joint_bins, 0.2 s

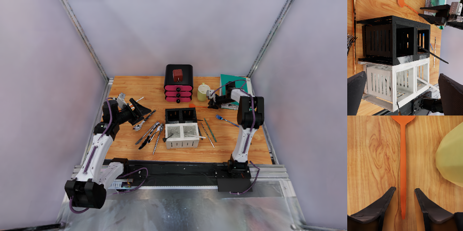R joints -3 122 84 -38 -51 -86, 446 -223 38, 20 76 -62, 98 -10 19, 20. L joints -4 50 44 -24 33 -46, 259 175 235, 69 -59 -43, 0 -58 81, 84. Camera -183 6 943, 52 2 -86, 0 -100 -2

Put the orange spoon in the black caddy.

128 128 128 128 128 128 65 128 128 128 128 128 128 255
